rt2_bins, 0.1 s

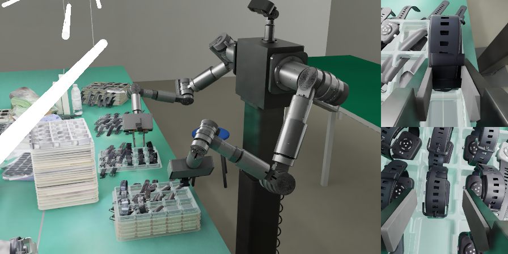R 505 -358 78, 10 57 -82, 99 -10 5, 39. L 470 260 174, -8 -70 -71, -99 11 0, 20. Camera 936 1619 903, -32 -88 -34, -94 34 0

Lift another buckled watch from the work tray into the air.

0 128 128 125 128 128 128 132 128 128 123 128 128 128 213
